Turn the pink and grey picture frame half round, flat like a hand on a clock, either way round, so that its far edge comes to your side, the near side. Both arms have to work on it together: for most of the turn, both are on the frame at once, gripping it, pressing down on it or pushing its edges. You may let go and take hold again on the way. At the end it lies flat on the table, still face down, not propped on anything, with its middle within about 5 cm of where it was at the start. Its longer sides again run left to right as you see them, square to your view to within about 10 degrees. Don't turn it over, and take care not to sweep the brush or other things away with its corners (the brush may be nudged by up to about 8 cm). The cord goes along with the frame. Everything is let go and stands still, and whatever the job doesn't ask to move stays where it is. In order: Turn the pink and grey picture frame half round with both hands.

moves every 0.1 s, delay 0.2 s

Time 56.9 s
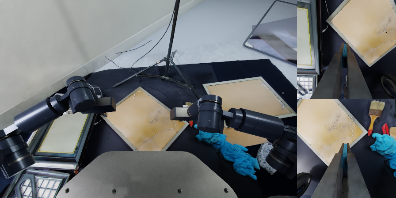C554 R540669343489595528599510504000e611604292 L441668350506598517600493504000e385609294 E500554

B498521484
B498521483
B499521483
B499521484
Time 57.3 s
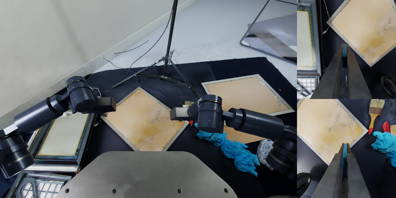C554 R540672341489595528599510505000e611607290 L440671347506598517600493504000e384613291 E500554

B499521484
B499521484
B499516488
B499511492
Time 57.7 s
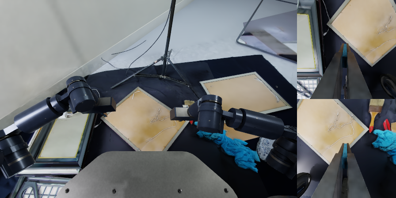C554 R543671339489595528599510504000e614606288 L444670346506598517600493504000e387612290 E500554

B499507495
hold
hold
hold
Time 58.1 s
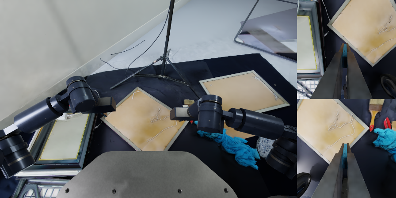C553 R542668339489595528599510505000e613604289 L443668346506598517600493505000e387609290 E500554

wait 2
R499505498498502500500 L497505503501502501500
R498510494497504501500 L495510506502504502500
R497511493496504502500 L495511507503504502500
R497511493496504501500 L495511507503504501500e503510491
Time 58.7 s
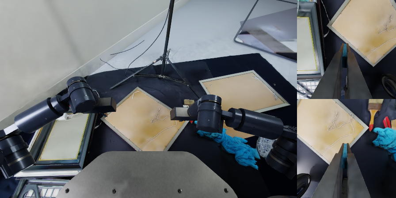C553 R542670339490596527599510503000e613604289 L443669346506598518600493503000e387609289 E500554

R497511493497504501500 L495511507503504501500e505512490
R497511492497504502500 L495512507503504502500
R499507495498502501500 L497507504502502501500
R499507496498502501500 L497506504502502501500
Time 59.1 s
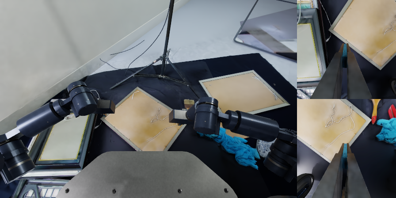C553 R541674336489597523599512496000e611606287 L440673350504598522600496496000e387612286 E500554

R498510494497504501500 L496510506502504502500e503507494
R497511493496505501500 L495511507503504502500e504508492
R497511493496504502500 L496511507503504501500
R497511493497504502500 L495511507503505502500
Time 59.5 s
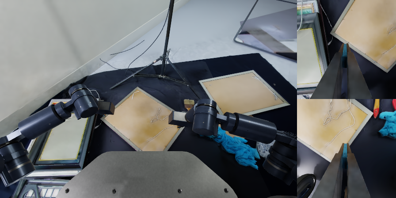C553 R541678334489597520599513491000e611608286 L438677352503597525600499491000e386613285 E500554

R497512493497504501500 L495511507503504502500
R498507496498502501500 L497507504e503506494
R498506495498502501500 L497507504502502501500e504507493
R498509494497504501500 L496510506503504502500
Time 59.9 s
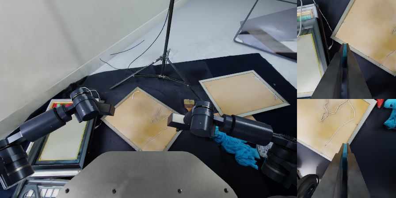C553 R540683331488598516598514485000e609609285 L436681355503596529599502486000e386615283 E500554

R498512493496504502500 L495511507503505502500
R497512493496504502500 L495511507503504502500
R497511493496504501500 L494511507503504502500
R497511493497504501500 L495511507503504502500
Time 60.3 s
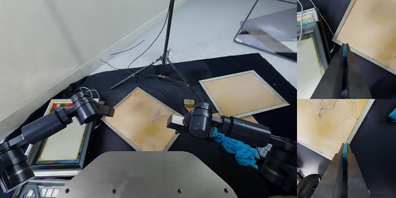C553 R539687329487598512597516479000e609611283 L435685358502594533598505480000e386617281 E500554

R498506496498503501500 L497507505e504506494
R499507495498503501500 L497507504501503501500e505506493
R498510494497504501500 L496510506502504501500
R498511493496504502500 L495511507503504501500
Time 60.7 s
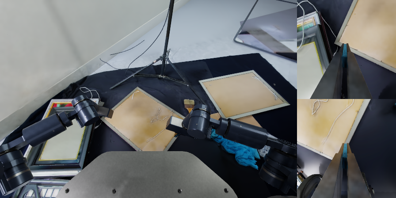C553 R538690326486599509595516474000e608612282 L432689360501593536597508476000e385618280 E500554

R497511493496504502500 L495511507503504502500
R497511493497504501500 L495511507503504502500
R497511493497504501500 L495511507503504502500
R498507495498502501500 L497507504502503501500
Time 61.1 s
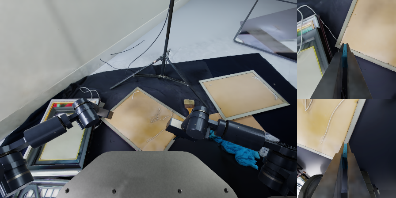C553 R537695323484599505593517467000e607614280 L431693363502592540595511470000e385619279 E500554

R498507495498502501500 L497506505502503501500e502504495
R498509494497504502500 L495509507503504502500e503504495
R498511493496505502500 L495512507503504502500
R497511493496504501500 L495511507503504502500
